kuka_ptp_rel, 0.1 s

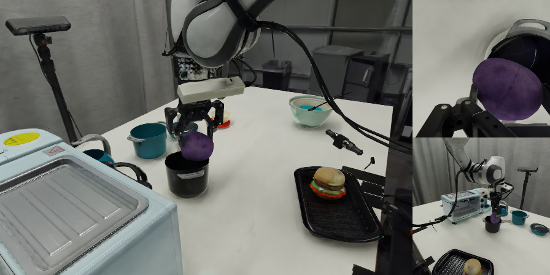R joints -8 26 10 -106 -7 134 41, 648 13 125, 2 0 -100, 57 82 1, 73. Camera 294 501 445, 49 -74 -45, -84 -54 -3

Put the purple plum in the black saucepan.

PTP_REL {A1 -0.12, A2 -0.42, A3 -0.13, A4 -0.73, A5 0.17, A6 0.56, A7 0.32}
GRIP(73.0)
